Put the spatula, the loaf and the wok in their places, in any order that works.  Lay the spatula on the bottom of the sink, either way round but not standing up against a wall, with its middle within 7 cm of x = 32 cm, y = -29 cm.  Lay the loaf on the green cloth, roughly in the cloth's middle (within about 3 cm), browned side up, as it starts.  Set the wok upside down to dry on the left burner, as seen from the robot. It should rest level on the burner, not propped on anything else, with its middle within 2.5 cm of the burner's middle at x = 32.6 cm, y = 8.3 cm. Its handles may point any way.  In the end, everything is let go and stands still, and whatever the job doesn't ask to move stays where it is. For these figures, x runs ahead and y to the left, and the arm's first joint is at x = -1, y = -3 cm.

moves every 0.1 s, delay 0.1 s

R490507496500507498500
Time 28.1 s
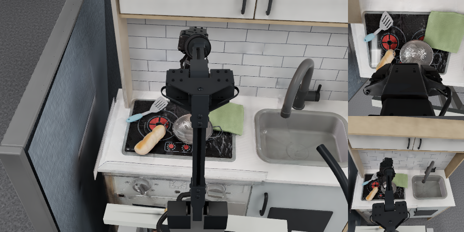C547 R507676431488599499401488510056

R478516488497514497500
R473520485497515497500
R468521483497513496500
R469521482498513496500
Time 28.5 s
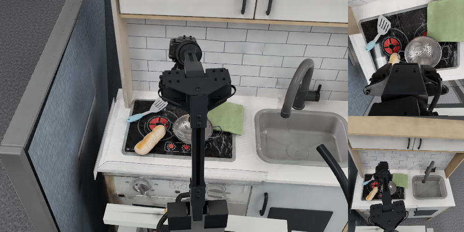C547 R499683428492600501407492537056

R471520483498513496500
R481513487498506497500
R484513488498504498500
R485516488498509497500
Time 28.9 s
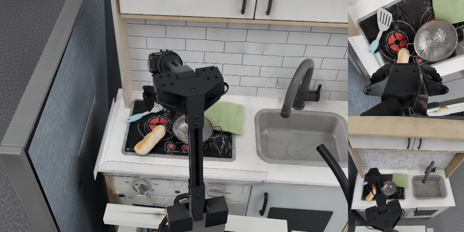C547 R492687426495600503414494550056

R485516487497508497500
R489513488497503498500
R494513489497501498500
R496514491497502498500
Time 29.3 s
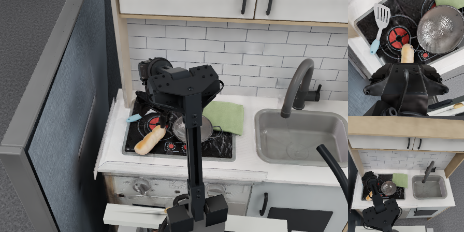C547 R488690424497600504419495558056

R496513492497501499500
R497513492497501499500
R498512492497501498500
R498512491497501498500
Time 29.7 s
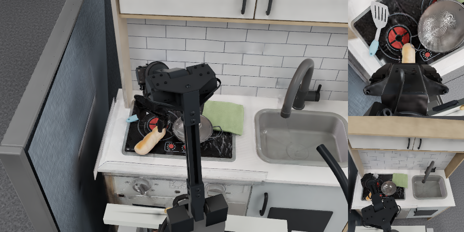C547 R487694424498600504421496561056

R497512491497501499500
R498509491497500499500
R499506492497499499500
R500505493497499499500
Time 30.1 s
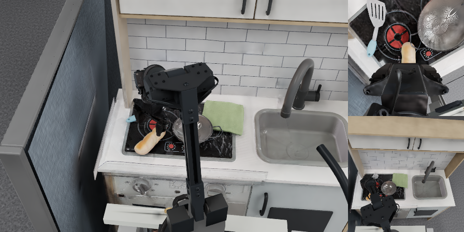C547 R486695423498600504422496563056

R500505493497499499500
R500505493497499499500
R500505493497499499500
R499503495
R500502497
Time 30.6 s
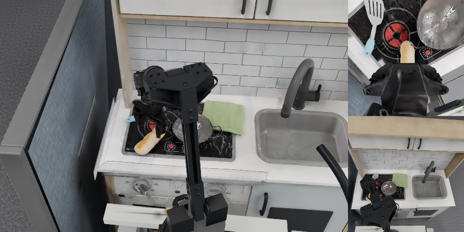C547 R486696422499600502422497563056

hold
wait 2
R500503500
R500506500
R500506500
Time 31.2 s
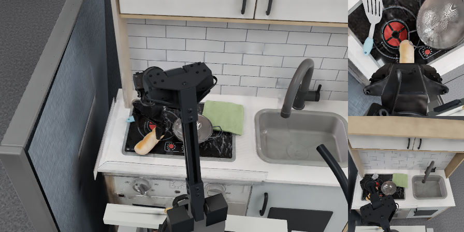C547 R486698422499600501422499563056

R500506500
R500507500
R499506501
R499506501
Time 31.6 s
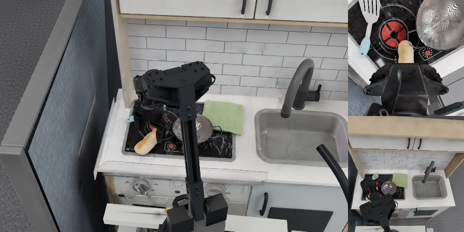C547 R486700421499600501422499563056

R500506501
R500506500
R500506501
R499507501
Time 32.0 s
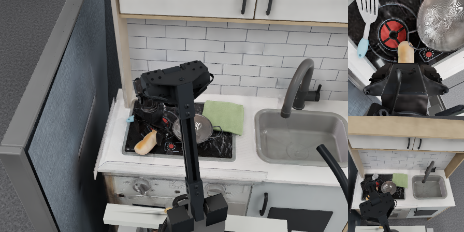C547 R486703422499600501422499562056

R500506501
R500506500
R499507501
R500506501
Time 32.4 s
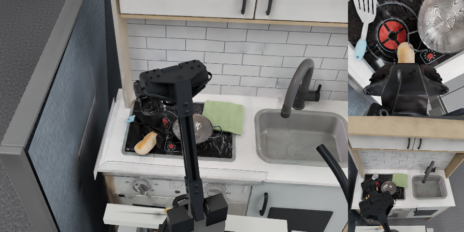C547 R486705422500600501422499562056

R500506500
R500507500
R500506501
R500506501
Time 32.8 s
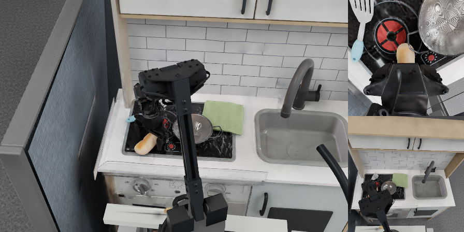C547 R486708422500600501422499562056

R499506501
R500506501
R500500500
R500500500
R500501500
R500500500
R500499500
R500499499
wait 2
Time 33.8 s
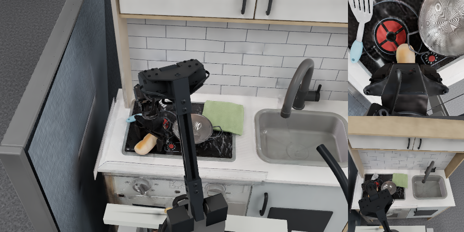C547 R486708422500600501422499562056

hold
R500497500500500500460
R500495501500500500460
R500495502500500500460
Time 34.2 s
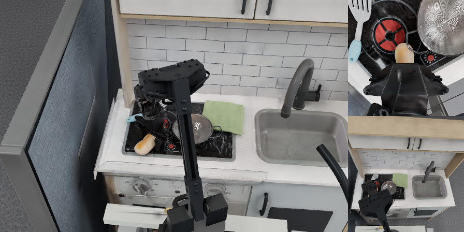C547 R487708421500600501422499562032

R499495503501500500469
R499496503501500501470
R499496502500500501470
R497484502501502500490
